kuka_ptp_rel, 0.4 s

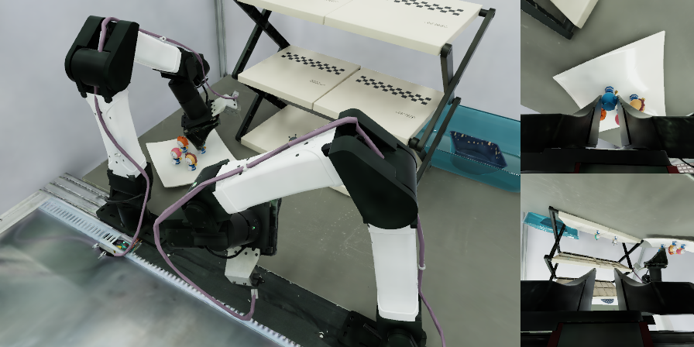R joints 104 106 73 -76 51 -84, 84 3 152, 78 0 -62, -18 96 -23, 38. L joints 9 88 54 -43 18 61, 285 328 55, 24 -27 -93, -80 -60 -3, 29. Camera -395 -261 700, 65 38 -65, 51 -86 0

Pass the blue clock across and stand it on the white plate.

R: GRIP(37.4)
L: PTP_REL {A1 -0.55, A2 0.13, A3 -1.68, A4 2.48, A5 -1.24, A6 -0.90}
L: GRIP(11.6)
